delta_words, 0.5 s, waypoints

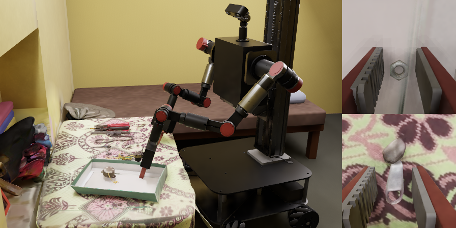R -78 838 1878, -36 88 -31, -64 0 77, 24. L -128 837 1516, -30 95 2, 8 0 100, 22. Camera 855, 0 34 94, 100 0 0

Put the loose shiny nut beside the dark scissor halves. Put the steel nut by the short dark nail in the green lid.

R left 12 up 48 near 3 tipaway 0 close 1 L right 2 up 54 away 2 tipaway 0 close 1
